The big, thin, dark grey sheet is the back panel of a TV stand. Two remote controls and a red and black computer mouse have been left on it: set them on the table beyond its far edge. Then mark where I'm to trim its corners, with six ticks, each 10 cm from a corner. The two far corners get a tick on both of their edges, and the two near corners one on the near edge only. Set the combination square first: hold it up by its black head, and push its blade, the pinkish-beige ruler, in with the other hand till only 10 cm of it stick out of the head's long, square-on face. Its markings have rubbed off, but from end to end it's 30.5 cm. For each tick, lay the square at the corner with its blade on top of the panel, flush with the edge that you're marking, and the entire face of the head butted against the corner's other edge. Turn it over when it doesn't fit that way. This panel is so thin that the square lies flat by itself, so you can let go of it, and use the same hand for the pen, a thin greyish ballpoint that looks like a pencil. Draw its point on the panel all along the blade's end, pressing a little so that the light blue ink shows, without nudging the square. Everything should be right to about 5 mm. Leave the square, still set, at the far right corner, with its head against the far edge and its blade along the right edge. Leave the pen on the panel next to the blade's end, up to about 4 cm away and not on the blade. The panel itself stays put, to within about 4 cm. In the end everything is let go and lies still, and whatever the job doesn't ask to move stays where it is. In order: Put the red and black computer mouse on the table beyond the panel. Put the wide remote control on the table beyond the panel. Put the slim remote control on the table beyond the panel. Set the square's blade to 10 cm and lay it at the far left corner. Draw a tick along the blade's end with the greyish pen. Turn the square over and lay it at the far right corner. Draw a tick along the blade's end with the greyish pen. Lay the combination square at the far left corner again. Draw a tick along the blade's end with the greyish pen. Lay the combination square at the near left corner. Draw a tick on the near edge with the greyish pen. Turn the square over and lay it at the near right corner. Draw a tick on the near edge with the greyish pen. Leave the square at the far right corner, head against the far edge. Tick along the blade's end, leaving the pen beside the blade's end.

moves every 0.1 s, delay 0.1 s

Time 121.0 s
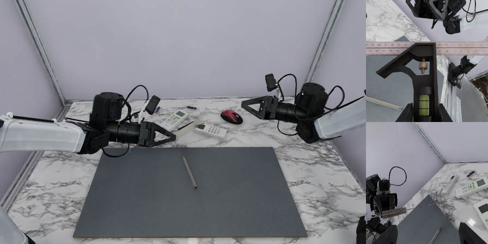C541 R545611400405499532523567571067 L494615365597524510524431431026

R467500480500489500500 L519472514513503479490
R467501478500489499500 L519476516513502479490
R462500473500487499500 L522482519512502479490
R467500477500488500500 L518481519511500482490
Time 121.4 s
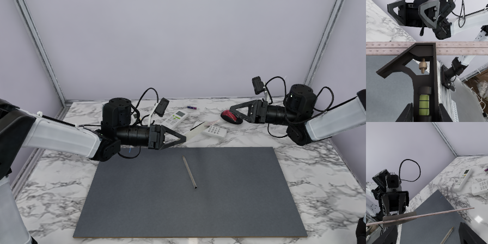C541 R534611392402499520514567573067 L502618365599512502510430429026

R469500476500488500500 L510476520511498484490
R473501477500489500500 L504465522513495485490
R473501476500489500500 L500459525515494485490
R473500476500490500500 L500462525515493487490
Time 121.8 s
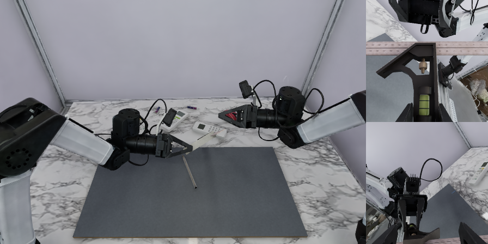C541 R525611384401499510507567574067 L505623364599510499506427432026

R478500481500491500500 L499467525513493488490
R483499485500493500500 L499470525511493489490
R486499489500494500500 L499471525511493490490
R488500490500494500500 L498470524511493490490
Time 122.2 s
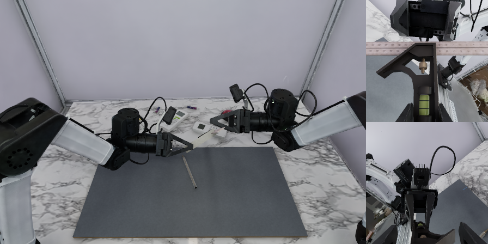C541 R520611379400499504502567575067 L506623364600509498505428431026

R488500491500495500500 L498468524512493490490
R489501491500495500500 L498468524512493490490
R489501490500495500500 L498468525512493490490
R489501490500495499500 L499468523512493490490
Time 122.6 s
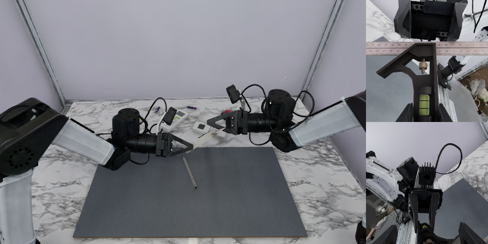C541 R518610378400498502500566575067 L506622364600509498505428431026

R489502489500495499500 L499469521512493490490
R489504489499495499500 L498470519511493490490
R490506488499494499500 L499472517511493491490
R490508486498494498500 L500474515510493492490
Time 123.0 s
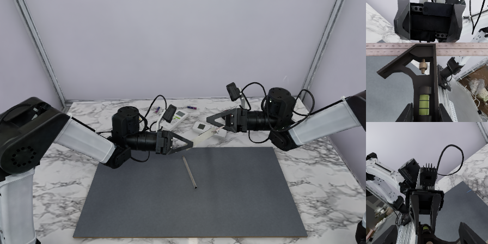C541 R518609379400497503500565576067 L506621366600506498503429429026

R490509486498494498500 L501477512509494493490
R490510486497494497500 L502480508508495494490
R490510486498494497500 L502486504506496495490
R493509489498495498500 L501493499504499497490
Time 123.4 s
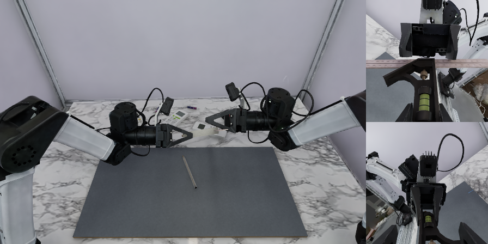C541 R516609376400498500498566575067 L506616370600501504504433426026

R498507496499497499500 L500497495
R501504501 L500499495
R503500502 L499500494
R503497502 L499499493
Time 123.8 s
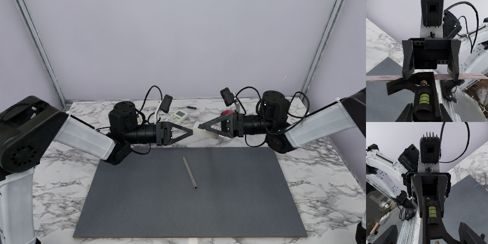C541 R514612374400499496497567575067 L506615371600501506505434425026

R503497503 L499500493
R502497502 L499500493
R502497502 L499499494
R501497502 L499499494
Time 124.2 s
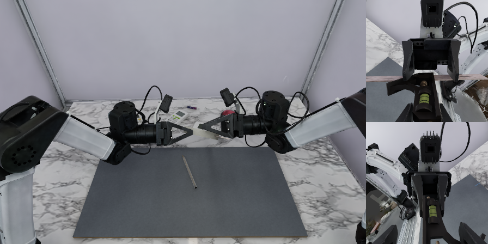C541 R514612374400499496496567574067 L506615371600501506505434425026

R501497502 L499499495
R501497502 L499499496
R500497502 L500498496
R500497502 L500496497
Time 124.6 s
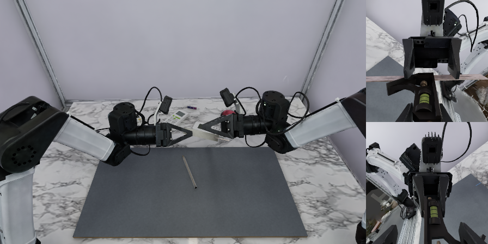C541 R514612374400499495496567574067 L505616371600501506505434425026

R500497502 L500496498
R500497502 L500496499
R500497501 L500496499
R500498501 L500496500
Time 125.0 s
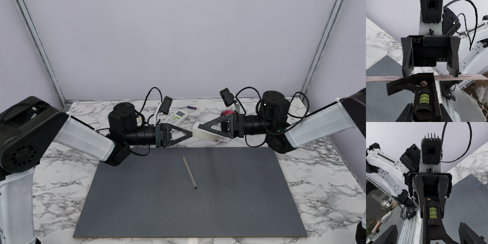C541 R514612374400499495496567574067 L505616370600501505504434425026

R500498501 L500496500
L500496500
L500496500
L500496500
L500496500
L500496500
L500496500
R512498503 L500496500
R523497505 L500496500
R537496506500501500500 L500496500
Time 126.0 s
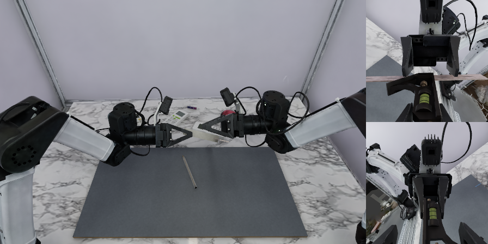C541 R516611375400499497497566575067 L505616370600501504504434425026

R547495503 L500496500
R547493496 L500496500
R542490491497500502500 L498491504500497498490
R538489488493503504500 L495485507498495498490
